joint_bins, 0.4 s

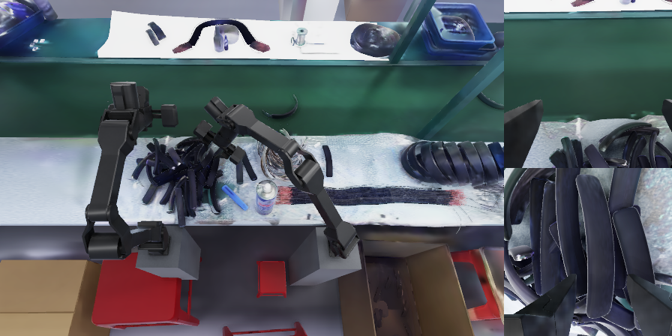R joints 48 135 127 -61 -20 78, 312 138 99, -4 47 -88, -44 -80 -41, 37. L joints 0 70 74 -43 0 0, 355 308 279, 78 1 -63, 1 -100 -1, 86. Camera -190 6 963, 46 -1 -89, 1 -100 2

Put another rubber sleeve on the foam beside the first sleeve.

132 137 125 141 129 132 107 128 128 128 128 128 128 255
